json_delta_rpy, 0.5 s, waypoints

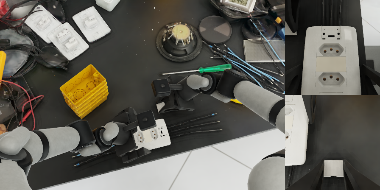R 443 -112 24, -1 66 -75, 100 1 -1, 28. L 363 -36 31, 1 -64 -77, -100 -1 -1, 89. Camera 9 52 1136, 40 -10 -91, -24 -97 0

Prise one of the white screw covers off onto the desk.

{"right": {"position": {"x": 6.6, "y": 5.3, "z": -1.2}, "rotation": {"roll": 1.0, "pitch": -0.8, "yaw": 0.4}, "grip": 0.49}, "left": {"position": {"x": -1.9, "y": 34.0, "z": 22.9}, "rotation": {"roll": -6.2, "pitch": 0.1, "yaw": -0.1}, "grip": 0.51}}
